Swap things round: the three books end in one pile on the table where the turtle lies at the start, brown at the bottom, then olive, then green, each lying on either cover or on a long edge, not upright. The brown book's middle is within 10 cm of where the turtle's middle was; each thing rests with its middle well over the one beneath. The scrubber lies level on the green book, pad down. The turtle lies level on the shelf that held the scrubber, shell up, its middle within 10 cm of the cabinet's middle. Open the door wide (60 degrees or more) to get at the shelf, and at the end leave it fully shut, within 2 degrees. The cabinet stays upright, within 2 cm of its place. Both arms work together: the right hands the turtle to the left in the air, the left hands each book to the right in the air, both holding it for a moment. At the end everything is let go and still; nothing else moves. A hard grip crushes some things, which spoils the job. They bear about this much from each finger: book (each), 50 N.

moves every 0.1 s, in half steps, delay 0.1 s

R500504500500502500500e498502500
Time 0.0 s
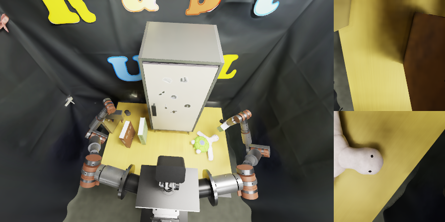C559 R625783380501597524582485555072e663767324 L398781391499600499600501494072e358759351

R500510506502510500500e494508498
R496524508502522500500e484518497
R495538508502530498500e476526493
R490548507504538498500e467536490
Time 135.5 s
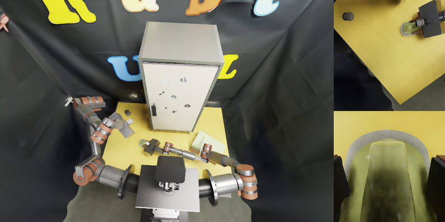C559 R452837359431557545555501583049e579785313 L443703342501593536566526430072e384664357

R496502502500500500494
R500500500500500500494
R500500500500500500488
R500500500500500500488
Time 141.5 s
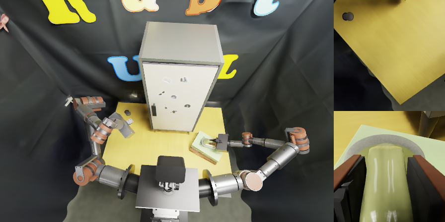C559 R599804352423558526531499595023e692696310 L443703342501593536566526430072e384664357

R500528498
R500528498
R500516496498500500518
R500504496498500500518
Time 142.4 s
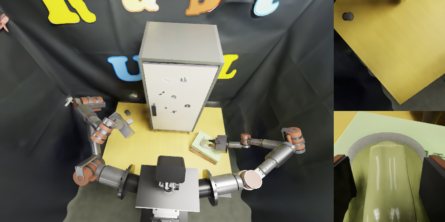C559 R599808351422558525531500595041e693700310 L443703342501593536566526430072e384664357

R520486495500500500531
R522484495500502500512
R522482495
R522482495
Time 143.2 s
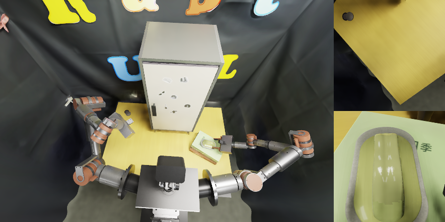C559 R608803349423558526532501595072e695694303 L443703342501593536566526430072e384664357

R522482497
R512490499
R502496502
hold
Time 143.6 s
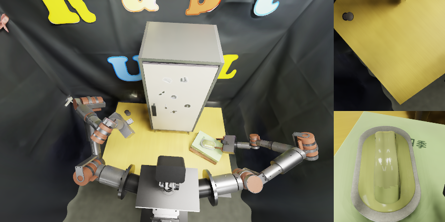C559 R612800348423558526532500595072e696691300 L443703342501593536566526430072e384664357

hold
hold
hold
hold
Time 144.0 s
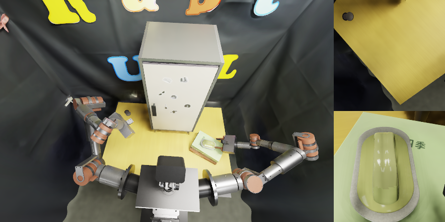C559 R612800348423558526532500595072e696691300 L443703342501593536566526430072e384664357

hold
hold
hold
hold
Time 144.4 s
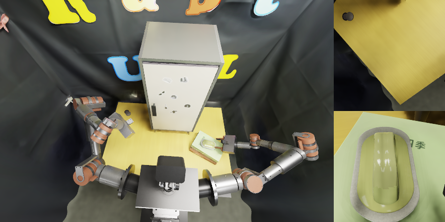C559 R612800348423558526532500595072e696691300 L443703342501593536566526430072e384664357

hold
hold
hold
hold
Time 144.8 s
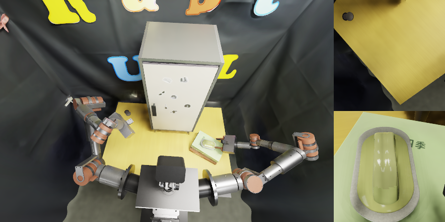C559 R612800348423558526532500595072e696691300 L443703342501593536566526430072e384664357

done
